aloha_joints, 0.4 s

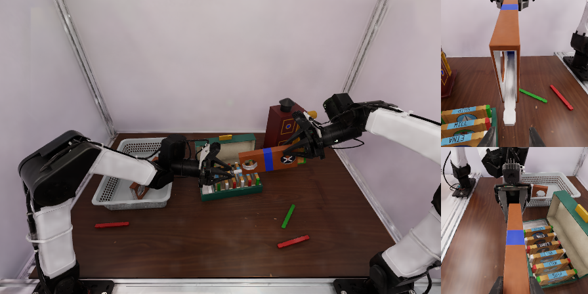R joints 11 90 79 -55 -63 -64, 296 -187 262, 0 91 -41, 100 0 0, 21. L joints -40 110 59 37 49 12, 293 -15 169, 0 -99 -17, -100 0 -2, 30. Camera -176 10 659, 77 0 -63, 0 -100 0
[-0.702, 1.928, 1.028, 0.646, 0.850, 0.214, 0.32, 0.198, 1.577, 1.386, -0.968, -1.104, -1.111, 0.22]

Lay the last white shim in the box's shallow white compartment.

[-0.729, 1.969, 1.078, 0.653, 0.805, 0.174, 0.33, 0.198, 1.577, 1.386, -0.968, -1.104, -1.111, 0.00]
